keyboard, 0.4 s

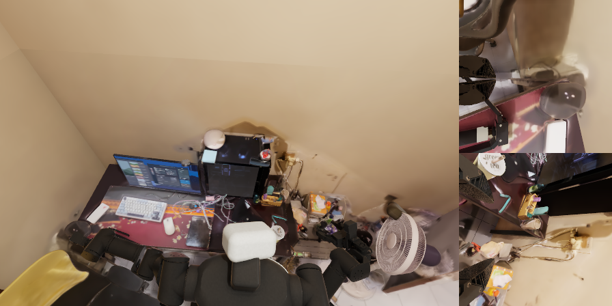R 539 1109 451, -24 58 78, 95 -2 31, 92. L -751 1300 358, -51 84 19, 35 1 94, 0. Camera 1367, 2 76 65, 100 -2 0

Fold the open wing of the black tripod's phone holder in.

L> a13 f14
